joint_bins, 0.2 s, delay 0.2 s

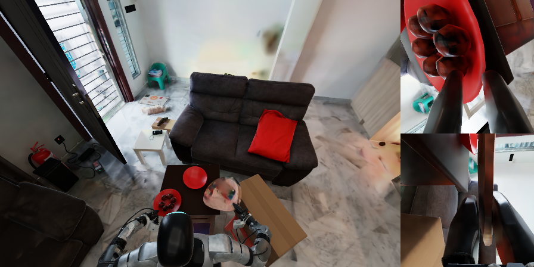R joints 13 -53 -4 32 -70 -60 -46, 227 -275 834, 83 54 -13, 11 6 99, 11. L joints 19 77 -4 -16 32 -23 -21, 234 189 800, 56 -46 -69, -54 43 -72, 19. Camera -117 -65 1808, 70 -4 -71, -8 -100 -2

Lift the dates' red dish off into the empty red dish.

128 128 128 128 128 128 128 0 125 125 125 129 131 129 128 63
